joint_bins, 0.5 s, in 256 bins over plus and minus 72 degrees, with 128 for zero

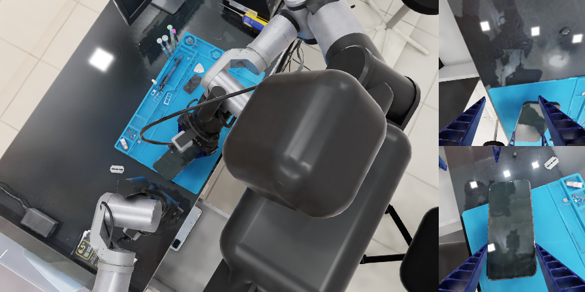R joints -44 -51 65 -122 -46 55 -83, 281 -16 74, 17 54 -83, 95 -31 -1, 73. L joints -45 60 -55 -122 67 77 -60, 264 137 87, -3 -15 -99, 99 -14 -1, 82. Camera 117 88 1089, 9 -15 -99, -87 -50 0

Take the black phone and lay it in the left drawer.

122 133 131 133 121 128 119 80 123 123 131 136 133 131 135 226
